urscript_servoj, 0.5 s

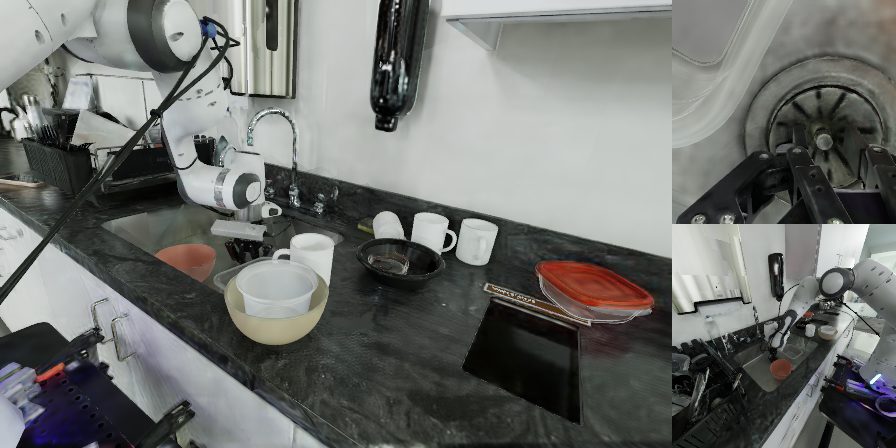R joints 13 53 4 -98 -6 150 -5, 618 186 -8, 0 0 -100, -41 91 0, 31. Camera 16 -461 490, 80 48 -36, 54 -84 8
servoj([0.2225, 0.9197, 0.0729, -1.7089, -0.0969, 2.6264, -0.0860])
rq_move(163)

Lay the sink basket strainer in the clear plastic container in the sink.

servoj([0.2163, 0.9011, 0.0780, -1.7257, -0.0957, 2.6232, -0.0880])
rq_move(255)
